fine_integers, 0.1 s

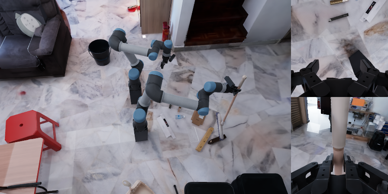R 771 -301 854, 94 3 -34, 8 -99 13, 18. L 325 247 602, -4 0 -100, -65 -76 3, 85. Camera -50 -978 1971, 8 53 -84, 99 -14 0
77146,-30130,85407,25159,2117,17657,1814,32451,24701,60207,29311,-10818,-608,8498

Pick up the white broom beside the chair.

78955,-19456,91735,25960,1255,17807,4,32449,24702,60203,29311,-10818,-609,8500
